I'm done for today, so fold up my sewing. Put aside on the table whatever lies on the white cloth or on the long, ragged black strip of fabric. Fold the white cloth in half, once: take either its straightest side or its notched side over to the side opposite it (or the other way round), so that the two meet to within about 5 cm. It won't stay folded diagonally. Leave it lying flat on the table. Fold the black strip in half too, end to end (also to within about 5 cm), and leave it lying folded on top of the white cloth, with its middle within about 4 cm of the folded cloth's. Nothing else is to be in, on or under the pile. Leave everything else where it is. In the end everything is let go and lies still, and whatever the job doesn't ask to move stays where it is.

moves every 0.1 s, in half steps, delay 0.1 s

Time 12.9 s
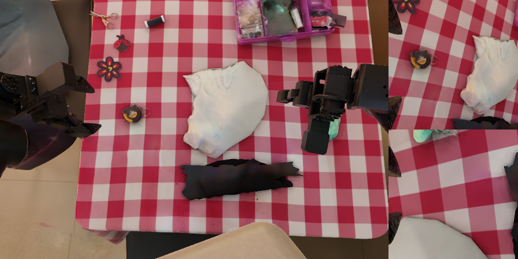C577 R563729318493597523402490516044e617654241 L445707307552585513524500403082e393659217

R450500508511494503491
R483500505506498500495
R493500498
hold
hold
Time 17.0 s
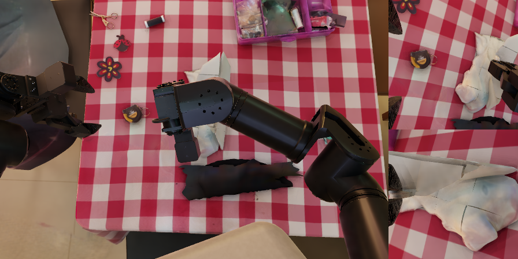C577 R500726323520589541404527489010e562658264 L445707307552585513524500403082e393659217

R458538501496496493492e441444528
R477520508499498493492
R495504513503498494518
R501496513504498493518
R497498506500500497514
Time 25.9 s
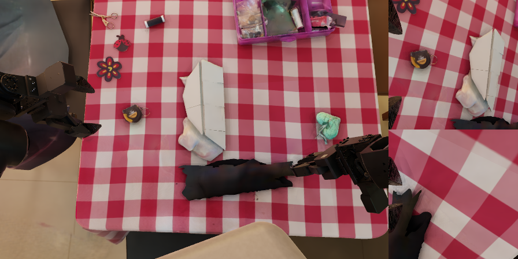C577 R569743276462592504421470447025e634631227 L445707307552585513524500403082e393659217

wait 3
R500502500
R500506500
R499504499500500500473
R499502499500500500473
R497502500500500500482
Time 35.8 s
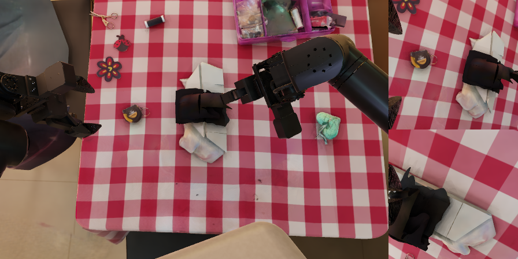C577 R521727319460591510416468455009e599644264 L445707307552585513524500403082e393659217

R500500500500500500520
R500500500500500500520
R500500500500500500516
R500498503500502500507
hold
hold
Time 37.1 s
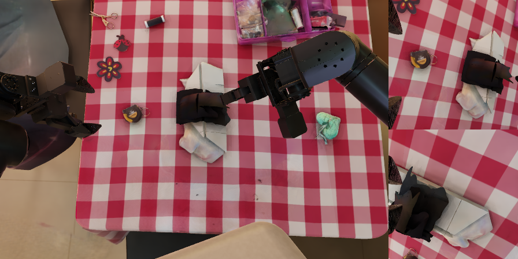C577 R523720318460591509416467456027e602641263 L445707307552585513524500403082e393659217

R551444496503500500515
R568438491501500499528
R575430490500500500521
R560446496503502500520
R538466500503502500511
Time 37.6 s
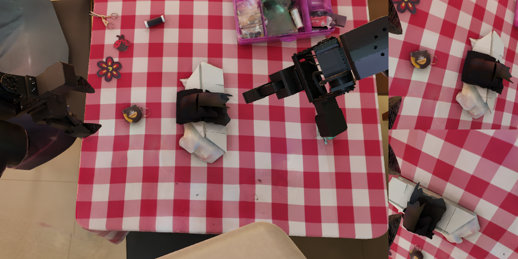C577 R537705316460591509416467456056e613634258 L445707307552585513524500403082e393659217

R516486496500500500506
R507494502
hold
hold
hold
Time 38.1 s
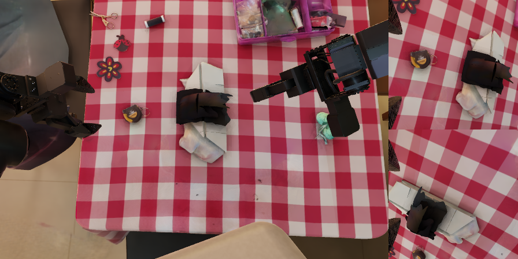C577 R540702315459591510416467456064e615632257 L445707307552585513524500403082e393659217

hold
hold
hold
hold
hold
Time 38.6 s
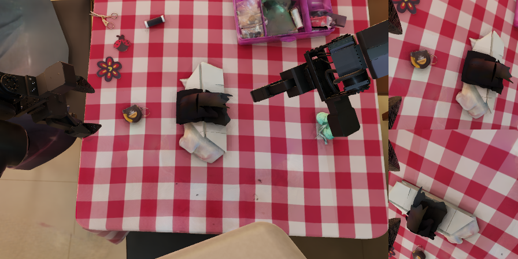C577 R541702315460591510416468456064e615632257 L445707307552585513524500403082e393659217

hold
hold
hold
hold
hold
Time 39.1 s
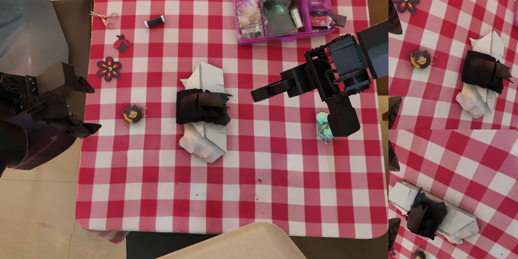C577 R541702315460591510416468456064e615632257 L445707307552585513524500403082e393659217

done
